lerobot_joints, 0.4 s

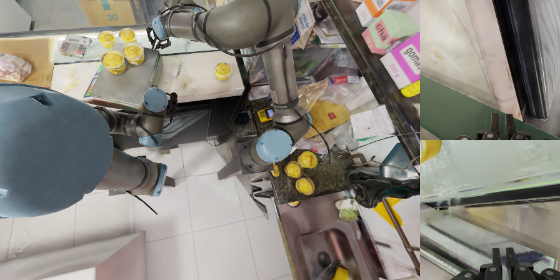R joints -57 -136 -73 -52 128 46, 643 139 81, -20 58 -79, -25 -81 -53, 10. L joints -108 -90 -156 4 113 89, 339 162 63, 52 21 -82, -84 26 -47, 9. Camera -113 -3 746, 29 -12 -95, -15 -99 7
{"right_j1.pos": -57.3, "right_j2.pos": -135.7, "right_j3.pos": -73.3, "right_j4.pos": -51.5, "right_j5.pos": 128.4, "right_j6.pos": 46.3, "right_grip.pos": 11, "left_j1.pos": -108.0, "left_j2.pos": -90.3, "left_j3.pos": -155.5, "left_j4.pos": 4.2, "left_j5.pos": 112.9, "left_j6.pos": 89.4, "left_grip.pos": 11}

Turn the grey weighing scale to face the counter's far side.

{"right_j1.pos": -56.5, "right_j2.pos": -134.1, "right_j3.pos": -76.7, "right_j4.pos": -47.9, "right_j5.pos": 127.2, "right_j6.pos": 50.6, "right_grip.pos": 11, "left_j1.pos": -104.1, "left_j2.pos": -85.8, "left_j3.pos": -158.0, "left_j4.pos": 2.7, "left_j5.pos": 109.7, "left_j6.pos": 95.3, "left_grip.pos": 11}
